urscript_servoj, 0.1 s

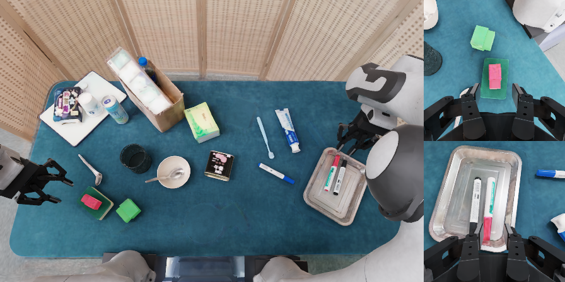R joints -10 26 -18 -113 4 110 127, 431 -477 103, -45 15 -88, 36 93 -2, 30. L joints 4 -11 41 -150 -2 116 116, 238 442 153, -21 -41 -89, -89 45 1, 46. Camera 151 -4 855, 36 0 -93, 4 -100 2
servoj([-0.1690, 0.4598, -0.3059, -1.9643, 0.0669, 1.9143, 2.2099]) # right
rq_move(166) # right
servoj([0.0729, -0.1939, 0.7167, -2.6255, -0.0351, 2.0184, 2.0208]) # left
rq_move(118) # left

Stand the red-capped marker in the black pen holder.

servoj([-0.2152, 0.5707, -0.3009, -1.8216, 0.1175, 1.8306, 2.2071]) # right
